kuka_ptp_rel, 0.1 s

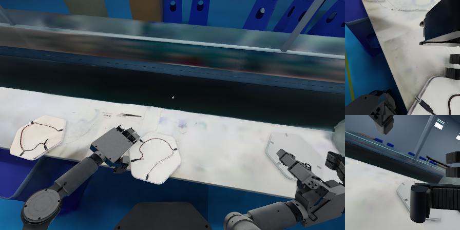R joints -111 104 -141 105 51 117 129, 361 -440 197, 95 -3 -32, 13 95 29, 124, tips -61 -28 152, -103 -170 146, -78 -190 142, -6 -90 64. L joints -73 -113 -94 104 -36 -39 -90, 437 169 41, -21 28 -94, 97 -3 -23, 124, tips -62 49 146, -91 185 128, -72 216 121, -11 105 33. Camera 244 -41 623, 56 -1 -83, -1 -100 1

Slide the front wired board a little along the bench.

L: PTP_REL {A1 1.81, A2 -0.59, A3 1.38, A4 0.78, A5 0.49, A6 1.13, A7 0.12}
L: GRIP(123.5)
